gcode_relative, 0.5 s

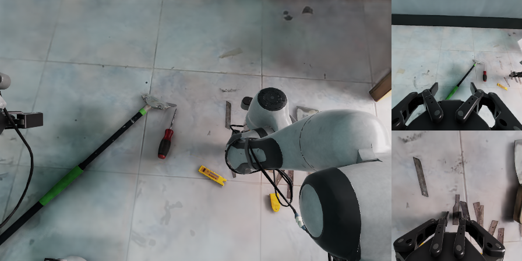R 448 -197 14, 0 0 -100, -16 -99 0, 31. L 349 360 390, 47 -2 -88, 2 -100 3, 89. Camera 75 -49 1090, 36 3 -93, 8 -100 0

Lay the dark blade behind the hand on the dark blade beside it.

T1 G91 G1 X0.1 Y0.2 Z-2.3 A0.0 B0.0 C0.0 S31.4
